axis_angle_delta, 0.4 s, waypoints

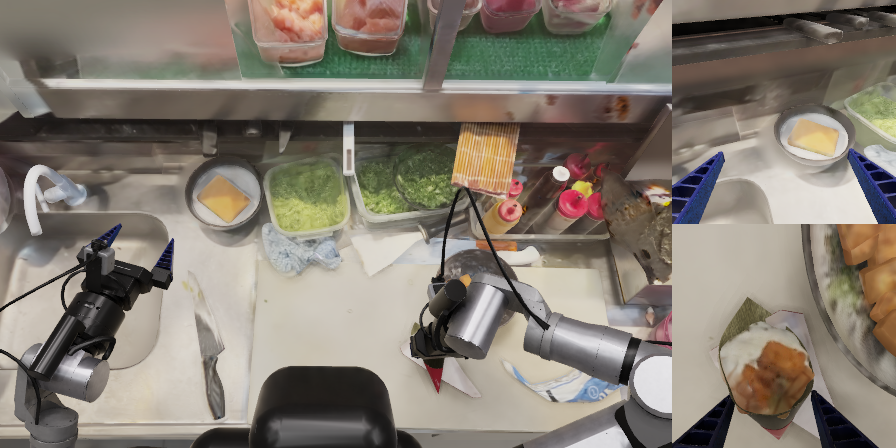R 256 -233 69, 4 11 -99, 11 -99 -10, 62. L 442 317 217, 94 -26 -22, -27 -96 -2, 103. Camera 35 -32 1211, 40 -1 -92, 0 -100 1

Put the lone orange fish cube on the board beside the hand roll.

right position: 0.4 0.1 7.2; rotation: -0.14 0.03 -0.99 6.5; gripper: 6.3
